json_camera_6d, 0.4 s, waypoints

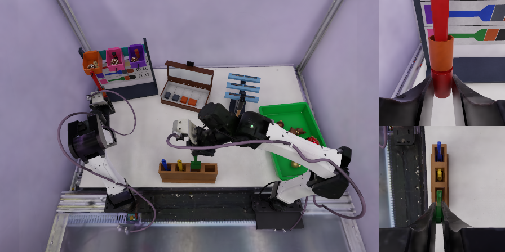R 13 85 733, -69 34 64, 2 -88 48, 7. L -403 -132 1045, -18 -88 44, 98 -17 7, 25. Camera 973, -3 -48 -88
{"right": {"position": [0.013, 0.085, 0.733], "rotation": [-0.722, -0.346, -0.599, 0.019, -0.876, 0.483], "gripper": 0.007}, "left": {"position": [-0.403, -0.132, 1.045], "rotation": [-0.018, -0.447, -0.895, 0.983, -0.172, 0.066], "gripper": 0.025}}

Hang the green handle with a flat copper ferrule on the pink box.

{"right": {"position": [0.009, 0.050, 0.745], "rotation": [-0.702, -0.408, -0.584, 0.075, -0.858, 0.509], "gripper": 0.000}, "left": {"position": [-0.403, -0.131, 1.045], "rotation": [-0.017, -0.447, -0.894, 0.983, -0.171, 0.066], "gripper": 0.041}}
